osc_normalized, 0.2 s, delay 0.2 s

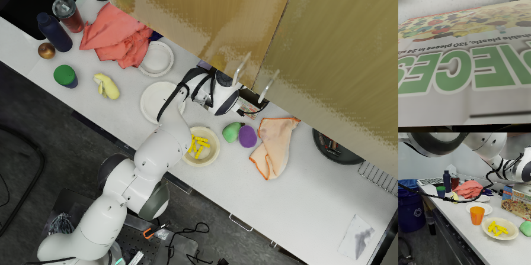R 827 -275 64, 38 -16 -91, 38 93 0, 23. Camera 295 -286 1460, 19 7 -98, 36 -93 0

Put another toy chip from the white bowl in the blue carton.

[-0.013, 0.003, 0.219, -0.072, -0.179, -0.001, 0.49]
